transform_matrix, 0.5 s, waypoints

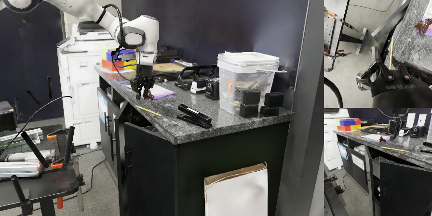R 674 56 183, -8 15 -99, 91 42 -1, 34. Camera 310 -1146 579, 34 88 -34, 93 -36 0
matrix: -0.410 0.909 -0.079 0.674 0.897 0.418 0.146 0.056 0.166 -0.011 -0.986 0.183; gripper: 0.034

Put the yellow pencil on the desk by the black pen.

matrix: -0.373 0.925 -0.071 0.707 0.911 0.380 0.162 0.059 0.176 -0.004 -0.984 0.149; gripper: 0.035
